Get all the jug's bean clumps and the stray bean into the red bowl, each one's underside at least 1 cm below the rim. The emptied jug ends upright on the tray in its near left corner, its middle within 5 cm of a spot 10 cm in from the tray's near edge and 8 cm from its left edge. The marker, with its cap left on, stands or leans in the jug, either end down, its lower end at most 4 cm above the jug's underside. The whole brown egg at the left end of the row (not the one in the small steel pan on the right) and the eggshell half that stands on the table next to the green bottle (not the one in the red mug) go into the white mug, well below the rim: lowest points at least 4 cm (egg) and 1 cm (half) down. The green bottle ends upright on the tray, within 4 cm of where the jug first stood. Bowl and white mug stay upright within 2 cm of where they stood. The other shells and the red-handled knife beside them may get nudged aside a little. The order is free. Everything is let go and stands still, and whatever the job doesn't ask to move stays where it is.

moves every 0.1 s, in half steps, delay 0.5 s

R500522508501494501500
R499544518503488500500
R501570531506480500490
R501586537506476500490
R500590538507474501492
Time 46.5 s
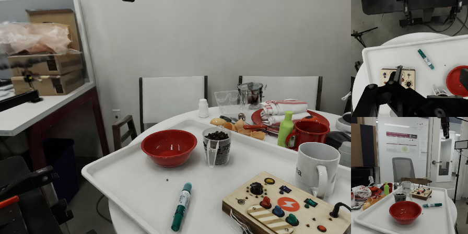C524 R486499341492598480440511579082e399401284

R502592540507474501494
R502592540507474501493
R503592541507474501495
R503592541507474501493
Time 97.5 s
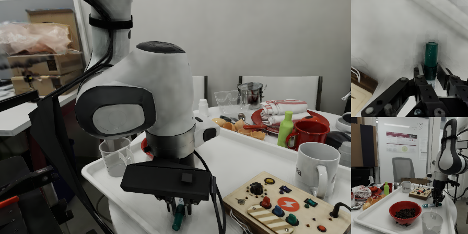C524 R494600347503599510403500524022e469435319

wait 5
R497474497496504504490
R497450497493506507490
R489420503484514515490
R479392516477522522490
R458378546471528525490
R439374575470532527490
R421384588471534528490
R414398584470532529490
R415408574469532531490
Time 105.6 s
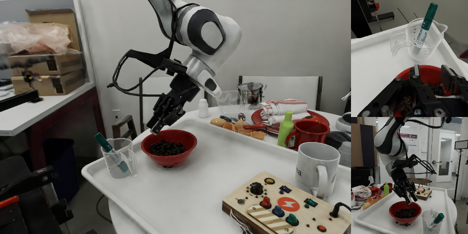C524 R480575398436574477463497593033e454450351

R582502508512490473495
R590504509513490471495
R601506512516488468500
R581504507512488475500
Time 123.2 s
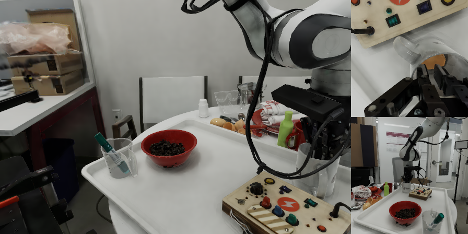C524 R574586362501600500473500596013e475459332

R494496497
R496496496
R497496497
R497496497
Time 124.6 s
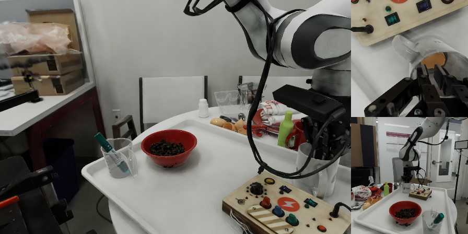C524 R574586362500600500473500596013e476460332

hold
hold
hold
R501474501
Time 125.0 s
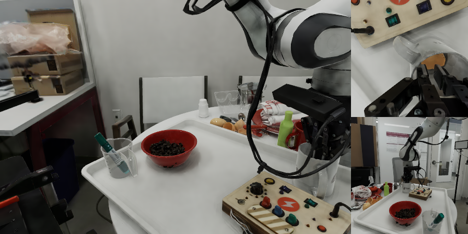C524 R573585362499600500473500596013e475460332

R501448501
R500422500500502497500
R497406497
R484424515499504499505
R472446534499506499505
R460478555500508497509
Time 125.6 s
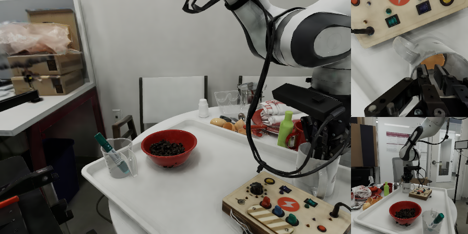C524 R574584362500600501473499596013e475458332

R455500570500508497505
R456510577501508496500
R474512558503506494500
R478512559503506494505
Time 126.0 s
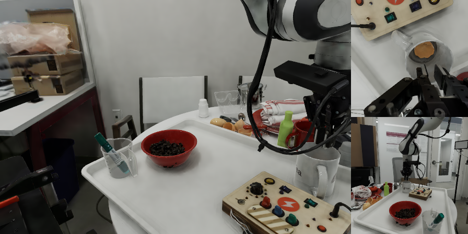C524 R573571366501600504475497597017e472451332

R478512562504508493505
R476512573505510491500
R481510562504508493500
R479514567504508493500
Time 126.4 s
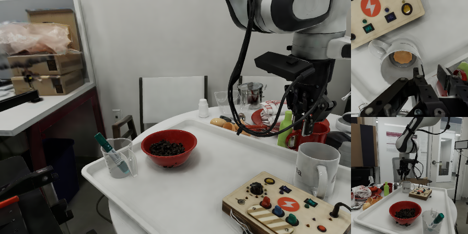C524 R564571379500600504479496598023e468448336

R479516570505508494500
R478520580507508493500
R486520566507506493500
R487524567505508491509
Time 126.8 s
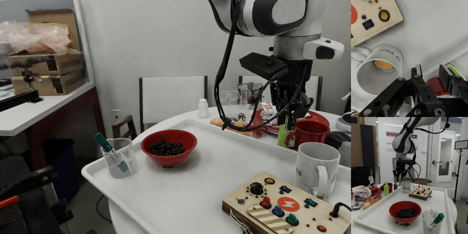C524 R560572387502600506482495598028e465448339

R486528571505508491509
R483530580505508491507
R490528570504506493500
R490528575504508493505
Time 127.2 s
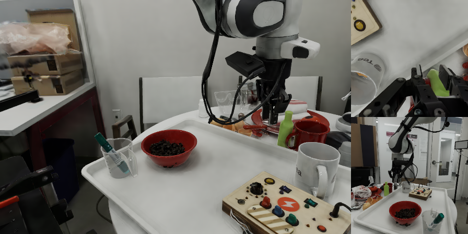C524 R553573399503600508485492599029e462449343

R493530581507508493505
R492530591508508491500
R497530577507506493500
R495532579505508491500
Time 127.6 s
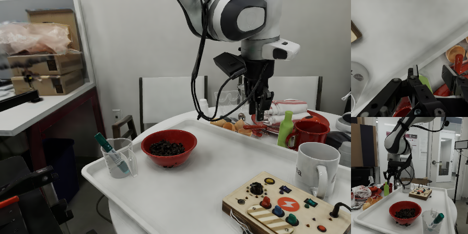C524 R548574408505599509488491599037e460450346

R495532585505508491500
R492532594507508490500
R497530579505506491500
R496532581505506491509
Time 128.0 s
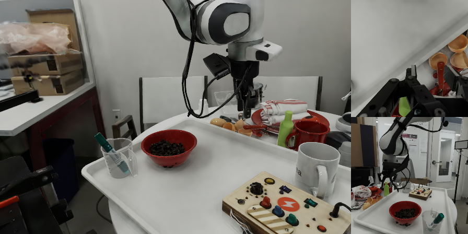C524 R542576419506599512492489599042e457453350

R496534584507508490509
R495534591507508490507
R500532574505506491500
R501532572505504491500
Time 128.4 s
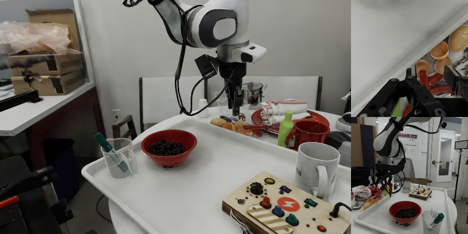C524 R537578430508599513495487599043e454457354

R505532565505504491500
R507530561504504490500
R509528549502504491500
R514534538502502491500
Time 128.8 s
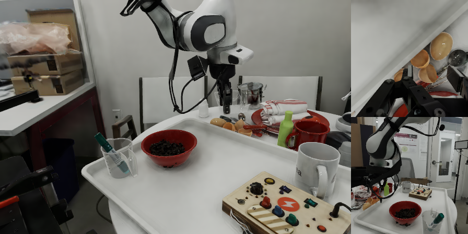C524 R533580439509598515498485599051e452461357

R518538528501502493500
R523542522501502493500
R522540520501502493500
R521538519501500493500
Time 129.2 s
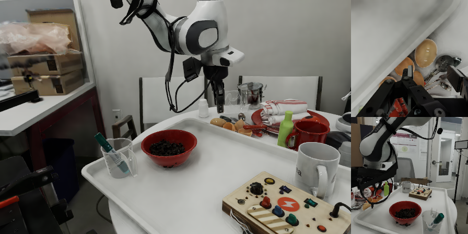C524 R530582447510598517500483599051e451466359

R520530516501500493500
R519524515501500493500
R520518513501500493500
R519516512501498493500
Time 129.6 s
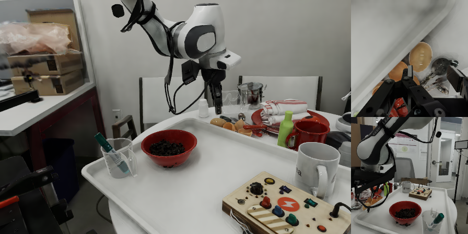C524 R530585449511598517502482598051e451469360

R519520512500498494500
R519528512
R516530512
R515524511
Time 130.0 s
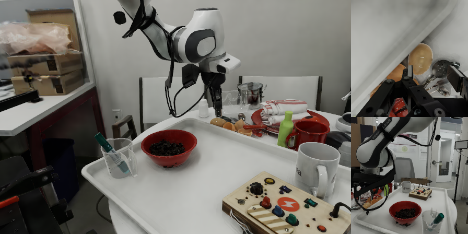C524 R530587450512598517502482598051e451472360

R515516511
R515508511
R513504509
R513504507
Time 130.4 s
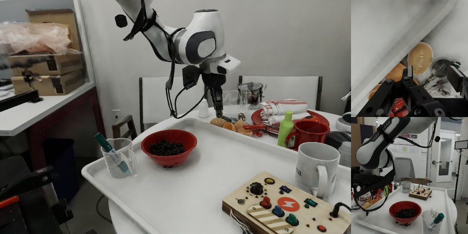C524 R531589450512598517501483598051e451474360

R512506505
R510506504
R506506503
R503504500
